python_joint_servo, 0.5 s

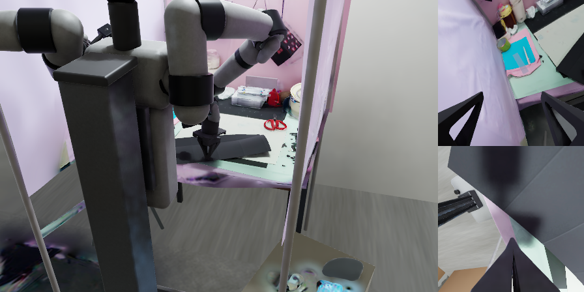R joints -78 27 -108 -96 76 45 -5, 288 -75 33, -13 6 -99, 92 -36 -15, 0. L joints -127 108 -125 -141 64 35 11, 276 266 315, 78 2 -63, -30 -87 -40, 89. Camera -730 -434 720, 82 26 -52, 30 -95 0
right.servo_j([-1.355, 0.464, -1.886, -1.682, 1.327, 0.787, -0.085])
right.gripper.move(0.000)
left.servo_j([-2.220, 1.891, -2.186, -2.461, 1.117, 0.615, 0.197])
left.gripper.move(0.089)

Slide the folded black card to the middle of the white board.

right.servo_j([-1.349, 0.464, -1.891, -1.675, 1.323, 0.781, -0.091])
